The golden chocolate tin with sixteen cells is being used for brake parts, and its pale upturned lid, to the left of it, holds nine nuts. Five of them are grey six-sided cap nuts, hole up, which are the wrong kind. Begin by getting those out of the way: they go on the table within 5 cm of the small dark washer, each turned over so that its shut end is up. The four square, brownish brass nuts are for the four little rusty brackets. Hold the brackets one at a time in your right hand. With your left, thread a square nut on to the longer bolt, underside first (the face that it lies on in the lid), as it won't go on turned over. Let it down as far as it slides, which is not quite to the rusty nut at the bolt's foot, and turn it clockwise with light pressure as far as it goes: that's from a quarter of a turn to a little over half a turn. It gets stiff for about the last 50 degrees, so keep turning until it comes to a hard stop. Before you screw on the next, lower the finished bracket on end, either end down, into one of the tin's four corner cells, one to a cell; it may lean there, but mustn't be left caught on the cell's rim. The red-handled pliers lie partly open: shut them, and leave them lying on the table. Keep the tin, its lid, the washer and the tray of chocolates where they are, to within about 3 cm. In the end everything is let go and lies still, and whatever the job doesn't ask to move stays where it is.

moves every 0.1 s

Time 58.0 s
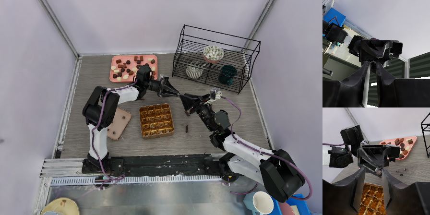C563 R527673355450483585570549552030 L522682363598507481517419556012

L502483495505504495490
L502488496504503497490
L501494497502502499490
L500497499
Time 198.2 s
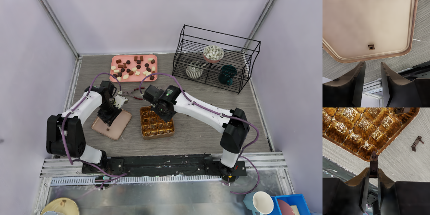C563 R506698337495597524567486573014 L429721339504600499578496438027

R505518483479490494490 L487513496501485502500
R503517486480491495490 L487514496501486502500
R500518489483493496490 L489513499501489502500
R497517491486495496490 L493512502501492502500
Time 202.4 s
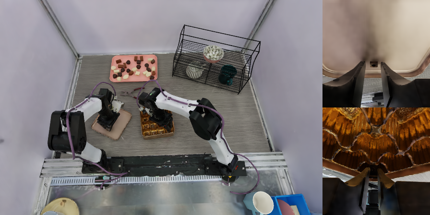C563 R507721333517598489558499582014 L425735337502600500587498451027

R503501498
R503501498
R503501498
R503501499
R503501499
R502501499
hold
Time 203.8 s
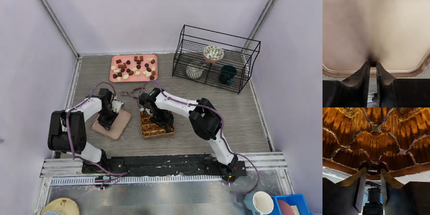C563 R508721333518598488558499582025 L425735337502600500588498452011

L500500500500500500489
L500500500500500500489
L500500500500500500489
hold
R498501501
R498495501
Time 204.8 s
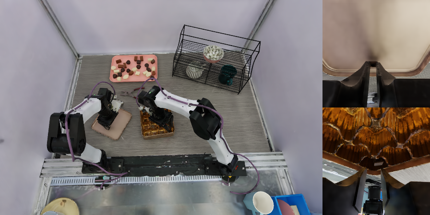C563 R507718333518598488558499582025 L425732339502600506588501452011

R502476498 L508473517511498498490
R505474502506501506500 L511481513504497498490
R508472505512503511500 L514484514500497498490
R513474509517505516500 L517482516500497497490
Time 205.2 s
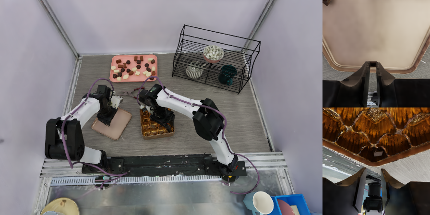C563 R510713332516598490558499581025 L427727342503599511589502455011

R513476516522507520500 L518482516500496497490
R510484522525508522500 L518482514500496497490
R507493525526508522500 L519482513499496496490
R505499526526509522500 L520481513499496496490
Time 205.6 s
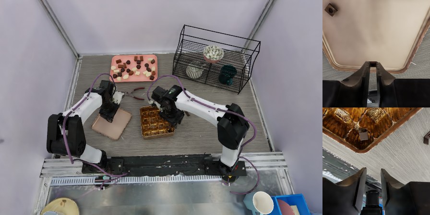C563 R518709334501600506563495577025 L431724346503599511591501459011

R503499528527509522500 L521481513499495496490
R502497530527509523500 L523480513499495495490
R501495531528509524500 L524480513499495495490
R501494532528510524500 L525479514498495494490
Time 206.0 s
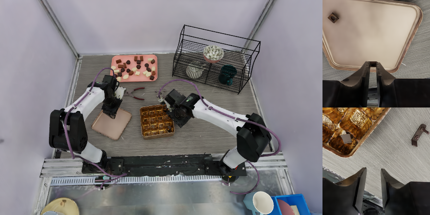C563 R524711337487596525570491571025 L435720350504599510593500463012

R501493532529509524500 L526478514498495494490
R501492533529509524500 L526478514498494494490
R501492533529509525500 L527478513498494494490
R501490534529509525500 L527477513498494494490
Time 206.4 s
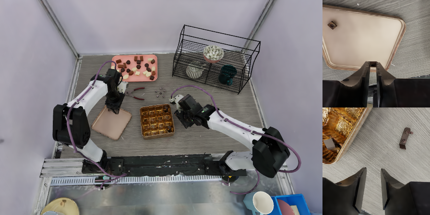C563 R530714340475586544577490563025 L441716355507599509595496469012

R501489534530509525500 L528477513498494494490
R501487534531508525500 L528476513497494494490
R501486534531508525500 L528476512497494494490
R501484534531507525500 L528476512497494494490
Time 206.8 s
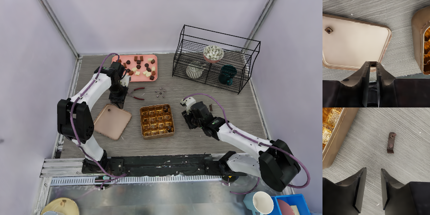C563 R536718344468571562584492553025 L447711360509599508597493475012

R501482534532507525500 L528477511497494494490
R500481532532506525500 L528477510497494494490
R499480531532505524500 L528477510497494494490
R495478528529503522500 L527477510497494494490
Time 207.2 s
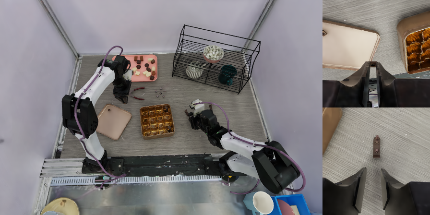C563 R541724349466555576589494544025 L454706365512599507598490481012

R493477524525501519500 L527476510497494494490
R490470520522500516500 L521481505497496495490
R488468517519499514500 L520482503497497495490
R489472513516499512500 L519483501497497495490
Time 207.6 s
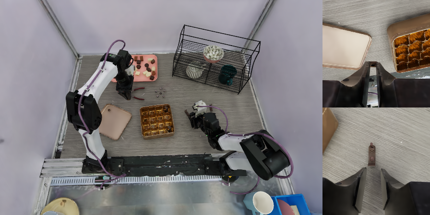C563 R541724353463543582590497543025 L458703369513599506598487487012

R491480509513499509500 L520483503497497495490
R494484505510499508500 L517485502498498495490
R494484504510499508500 L516486500498499496490
R494482505510499508500 L514487500498499496490
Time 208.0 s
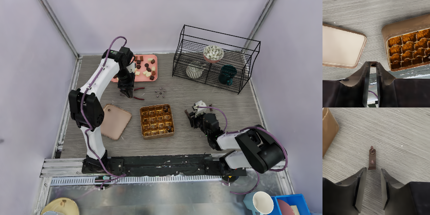C563 R540725353462541583590497543025 L461700370515599505598486490012

R495485504509499507500 L515486502499499496490
R495486503508499507500 L516486502499499496490
R495485503508499507500 L516486501499500496490
R495485503508499506500 L515487500499500496490
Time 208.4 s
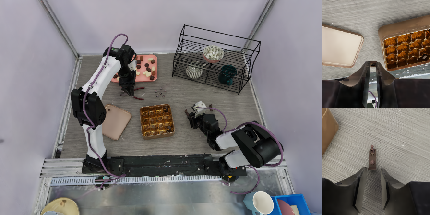C563 R540726354462540583590497543025 L463699372515599504599485492012

R496484503508499506500 L513489499500500496490
R496483503508499506500 L510491497500501496490
R496483502508499506500 L509491497500501497490
R496483502507499506500 L509491497500501497490
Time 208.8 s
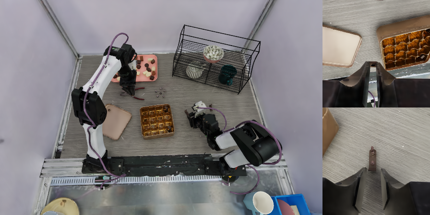C563 R540726354461539584590497543025 L463698372516599504599484493012

R496484502507499506500 L509491498500501497490
R496484503507500506500 L508492499500501497490
R496484504507500505500 L506494499
R497486504506500504500 L503498499
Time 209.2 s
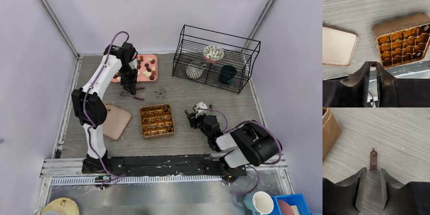C563 R540724354460535585590498543025 L466696372519598504598482492012

R497490503504500503500
R498494502
R499497501
hold
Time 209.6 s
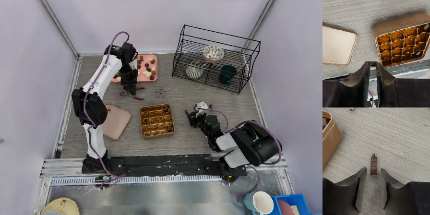C563 R539722354459531586590499543025 L466696371519598503598482492012

hold
hold
R499504501499500500511
R499507502499500500511
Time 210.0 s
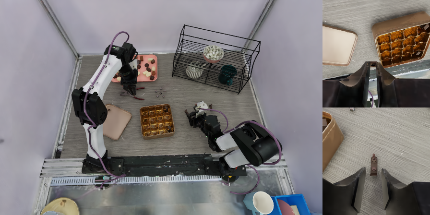C563 R539722354459531586590499543032 L466696371519598503598482492012

R498510504499500500508
R497512505
R497510507
R496505508
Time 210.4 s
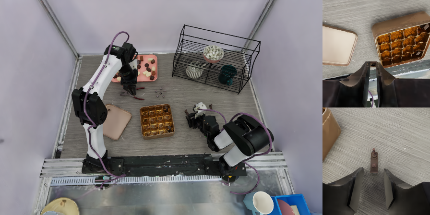C563 R539727354459535585590499543036 L466696371519598503598482492012

R496501509503499501500
R496499509503499501500
R496500510503499501500
R497503509
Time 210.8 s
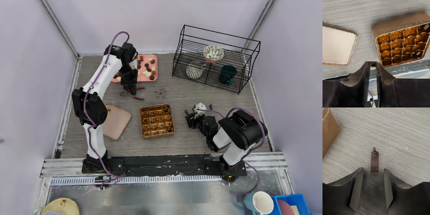C563 R539729355459534584590500544036 L466696371519598503598482492012

R497505509
R497501509
R498501507
R498502506
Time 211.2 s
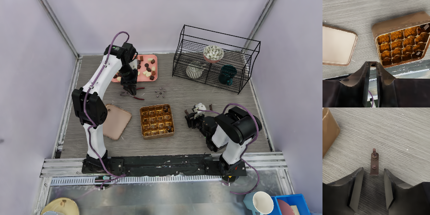C563 R538729355458532585590500544036 L466696371519598503598482492012

R499502506
R499502506
R499502505
R499502504
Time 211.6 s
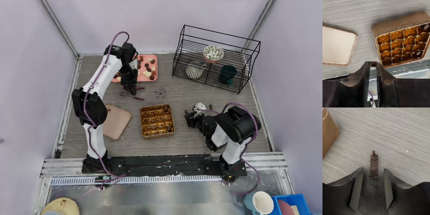C563 R538729356458532585590500544036 L466696371519598503598482492012

R499502502
R500502501
hold
R501502500
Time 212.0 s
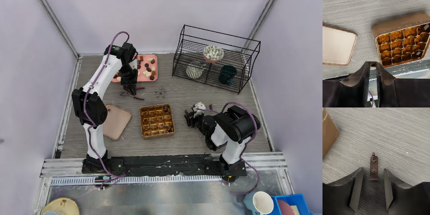C563 R538729357458531585590500544036 L466696371519598503598482492012

R501502499
R501502499
hold
hold
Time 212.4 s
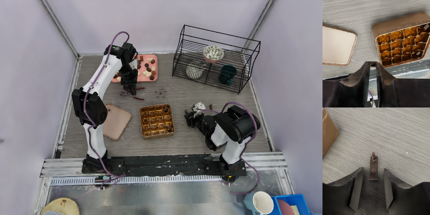C563 R538729357458531585590499544036 L466696371519598503598482492012

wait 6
R501502499
R501504499
R501504499
R500503499
R501503499
